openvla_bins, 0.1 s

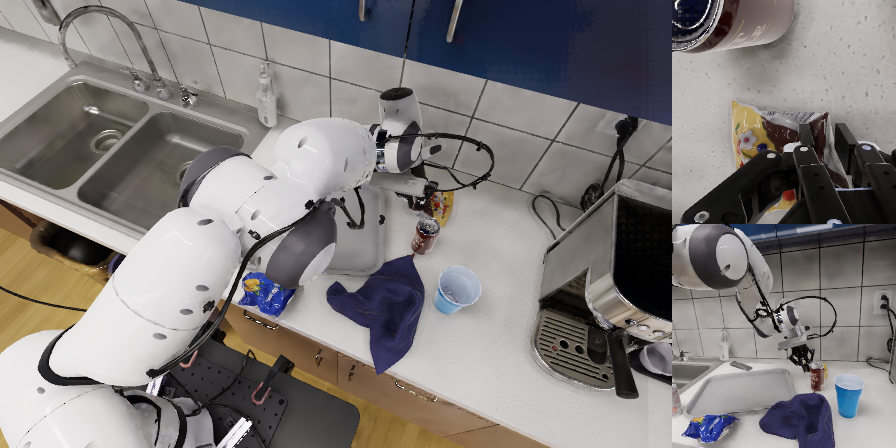R 218 -54 1023, 27 63 73, -85 -20 49, 22. Camera 1003, 0 -54 -84

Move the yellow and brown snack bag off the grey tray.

129 128 128 128 128 128 182
